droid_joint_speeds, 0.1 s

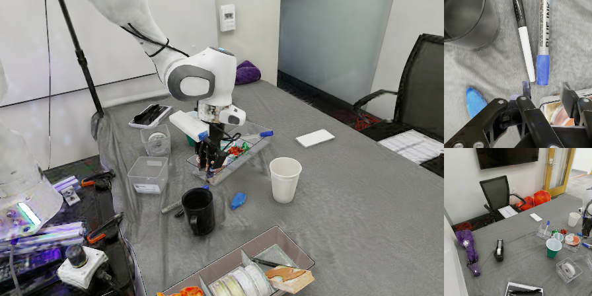R joints -10 22 -1 -129 -6 138 -16, 465 -104 86, -24 -4 -97, -15 99 0, 40. Camera 244 -727 617, 34 75 -57, 89 -45 -6

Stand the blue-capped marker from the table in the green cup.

[-0.03, -0.31, -0.03, -0.19, 0.09, -0.15, 0.32, 0.55]
